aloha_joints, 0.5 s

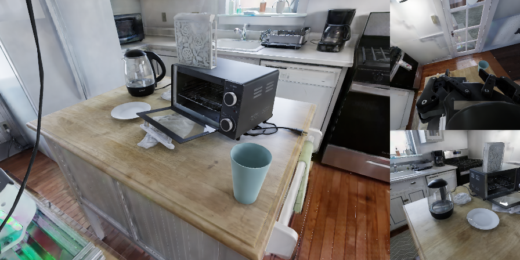R joints -10 8 -2 -95 -55 104 -71, 576 -320 447, -6 -80 -60, -96 21 -17, 88. Camera -9 -562 415, 72 45 -53, 51 -86 -4
[-0.174, 0.132, -0.030, -1.663, -0.955, 1.809, -1.232, 1.00]

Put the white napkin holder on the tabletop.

[-0.089, 0.457, 0.025, -1.077, -0.496, 1.513, -1.460, 1.00]
